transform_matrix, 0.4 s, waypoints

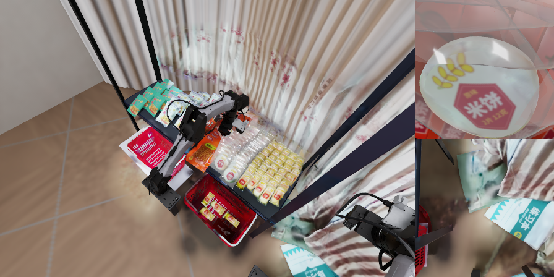R 275 -354 306, 45 1 -89, -1 -100 -1, 94. L 480 270 63, 3 12 -99, -96 -28 -6, 91. Camera -85 -67 867, 45 38 -81, 65 -76 0
right matrix: 0.893 -0.014 0.451 0.275 -0.019 -1.000 0.006 -0.354 0.451 -0.013 -0.893 0.306; gripper: 0.094
left matrix: 0.286 -0.958 0.028 0.480 -0.952 -0.281 0.118 0.270 -0.105 -0.061 -0.993 0.063; gripper: 0.091

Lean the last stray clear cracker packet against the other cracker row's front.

right matrix: 0.893 -0.014 0.451 0.275 -0.019 -1.000 0.006 -0.354 0.450 -0.014 -0.893 0.306
left matrix: 0.300 -0.954 -0.001 0.485 -0.948 -0.299 0.108 0.272 -0.104 -0.032 -0.994 0.035; gripper: 0.092
